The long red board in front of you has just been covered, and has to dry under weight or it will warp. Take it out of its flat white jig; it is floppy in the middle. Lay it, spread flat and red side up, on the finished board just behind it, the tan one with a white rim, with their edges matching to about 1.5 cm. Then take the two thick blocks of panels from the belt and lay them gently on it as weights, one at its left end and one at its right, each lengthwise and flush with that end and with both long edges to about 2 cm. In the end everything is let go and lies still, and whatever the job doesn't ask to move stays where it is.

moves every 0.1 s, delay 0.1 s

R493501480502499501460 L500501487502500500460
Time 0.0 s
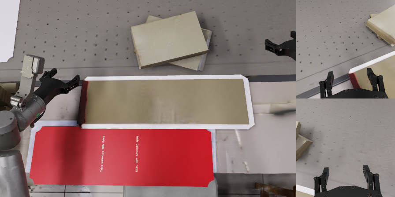C571 R582679356479558578596497528072e586666225 L425680332527556578595497469073e413669204

R486501460503498501460 L501501474503499499460
R480506444504497501470 L501504463503499498470
R478506439505497502489 L501504459505499498489
R478508436504497502500 L499506456505498498500
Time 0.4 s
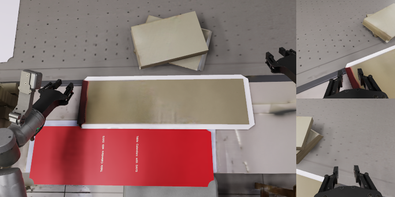C571 R574679338475552581595496532031e581668208 L425680320528550582595498469032e418667190

R478508436505498502500 L500507454504498498500
R478508436505497503500 L500507454504499498500
R477510435504497503500 L500507453505499498500
R477510435501501510500 L499509452503494492500
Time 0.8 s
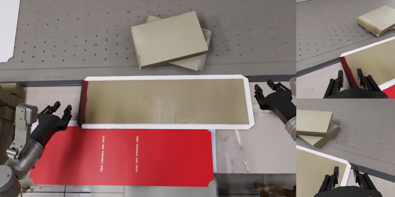C571 R563680313469544585593495536031e570664180 L425682302529542586595498470031e430660170

R476511435498504517500 L499510452501491484500
R478512436497505522500e469452438 L499509452500490479500e532464464
R476512437495506525500e477445445 L497510451500489477500e524460467
R476517436493505526500 L497515449498489475500
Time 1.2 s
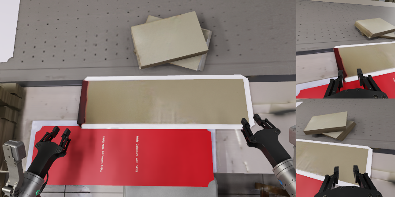C571 R552683289462533586592524531031e556648157 L425683284528532591594470481031e443648155

R474516437493505528500 L498516449499489473500
R475518439491504531500e492453474 L498516451500490471500e513468483
R474518442491503533500e507461481 L498517451500490469500e501469484
R473520446490500532500 L501520454499493469500
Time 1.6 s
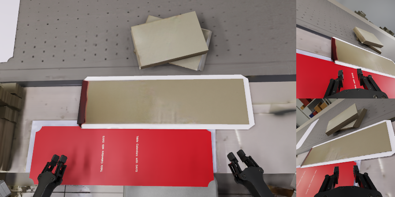C571 R541687266455520587573564523031e550632146 L424687265526519594574433493031e450637148

R474519453490500532500 L500519459500493469500
R477519462490499532500e522497499 L500518466501493468500e485491495
R478519467489498532500e531505502 L500519470501494468500e476493495
R477520473487496531500 L503522475499497469500
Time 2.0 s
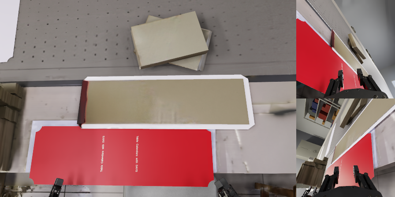C571 R531694251448507585535593514031e556628144 L423693252523506597537407497031e446633146

R479519479485496530500 L502522481497498468500
R482518488487495522500e523515509 L501519490497498476500e477504502
R485518494490495514500e524515510 L501519495497498484500e477502502
R490511497495496507500 L503513496498500492500
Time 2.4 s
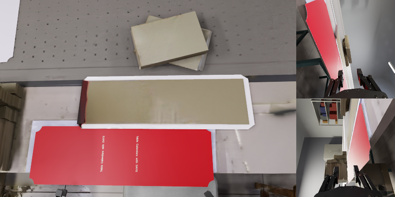C571 R524701245441503581502600498031e563632146 L423700246521503598502400503031e439633146

R496504499 L502506498
hold
hold
hold
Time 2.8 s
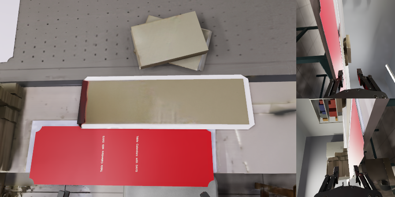C571 R523702245440503580500600497031e566635148 L423702246522503598500400503031e436635147

hold
R500510500 L501510500
R501520500 L501521500
R496521507500500499491 L502521508500500500490
R490516514500500499491 L502516514500500500490e488512508
R485509519500500500494e502516511 L503509519500500500494e487508506
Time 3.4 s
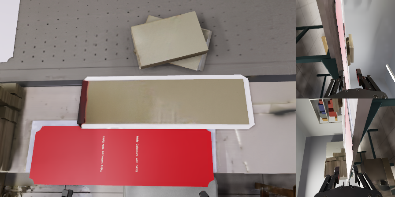C571 R521709247440503580500600496023e566640151 L424709249521503598499400503023e435639150

R482504520e503514510 L505505520
R481502520 L506501522
R482501521 L504500522
R490500515501500500478 L502499515501499500477
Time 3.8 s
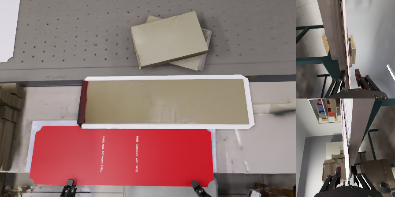C571 R515711256440503580500600496022e566645154 L426711256522504597499400504022e432642152

R496499507501500500478e507504505 L501499508501499500478e492500501
R499501502500500499488e508501502 L500500503500500501488e492498500
hold
R499499494 L500498493
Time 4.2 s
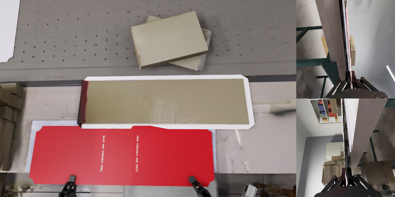C571 R514711257440502580500600497002e566646155 L426711258522503598500400503002e431642152

R500498487 L500497487
R500489487 L500489487
R499482492 L500482492
R499477499 L500477499
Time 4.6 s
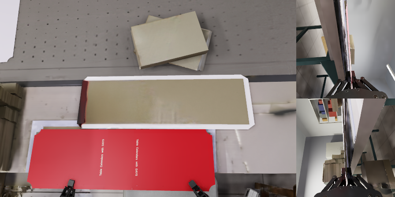C571 R514707254440502580500600497002e567643153 L426707255522503597500400503002e431638150

R500476504e510486493 L500476504e496481491
R500485503e509492497 L500484503e495488495
R499495500 L500494500
hold
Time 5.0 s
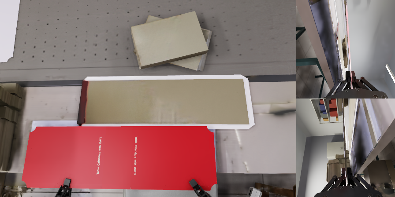C571 R514701255440502580500600497002e570639151 L426701256522503597500400503002e431634148

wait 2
R508492513497500500499 L509492513498500500498
R516484525495500500499 L517484525496500500498
R524475536496500500499 L525474537495500499498
R528473541495500500499 L529472542494500499498
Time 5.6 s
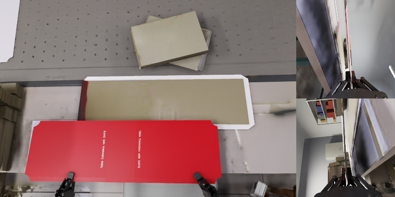C571 R520697263441508580499599490002e572639151 L432697264522510597500401511002e432633147

R530474545495500499499 L531472545495500499498e501502501
R531476547495500499499 L531475546495500499498e496511505
R533481549495500499499 L533479549495500499498
R533484550496500499499 L533482551496500500498
